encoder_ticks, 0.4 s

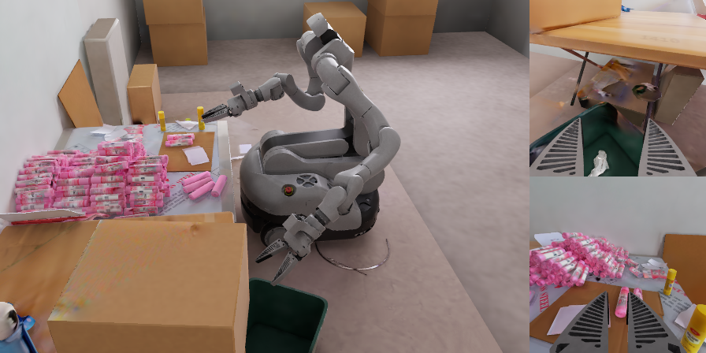R joints -66 -11 -35 -155 15 -61 -39, 484 -20 133, 94 16 -31, 17 -99 0, 32. L joints 99 33 -59 -97 -41 33 -24, 303 763 -39, 75 28 -59, 35 -94 -1, 103. Base. Camera 430 1846 1084, -9 -82 -56, -99 11 0
1293,1923,1650,280,2220,1355,1602,32,3171,2424,1376,949,1576,2421,1770,103,0,0,2048

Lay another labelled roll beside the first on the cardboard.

done
